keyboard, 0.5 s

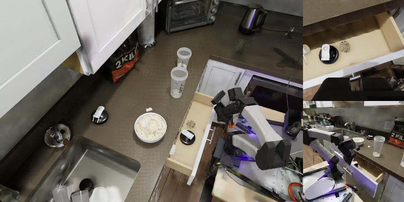R 385 938 594, -39 86 34, 67 1 74, 0. Camera 928, 0 79 62, 100 0 0

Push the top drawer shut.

> d4 f58 w1 k2 e3 l1
